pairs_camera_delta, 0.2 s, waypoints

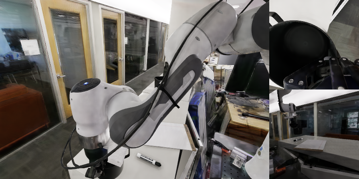R -118 294 465, -1 89 45, -21 44 -87, 4. Camera 565, 3 -92 -40

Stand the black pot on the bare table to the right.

position x=+20 y=-19 z=+46 rotation rx=-0.3 ry=+0.1 rz=+0.5 grip=-4
